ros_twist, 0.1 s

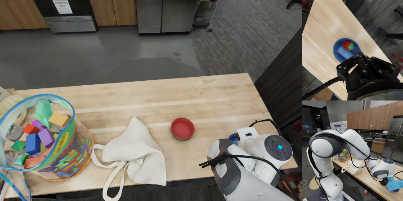R 302 -426 65, 13 -19 -97, -57 79 -23, 5. Camera 229 -10 826, 51 -14 -85, -27 -96 0

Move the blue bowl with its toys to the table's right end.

twist: {linear: {x: -0.003, y: -0.006, z: -0.022}, angular: {x: 0.00, y: 0.00, z: 0.00}}
gripper: {position: 0.000}
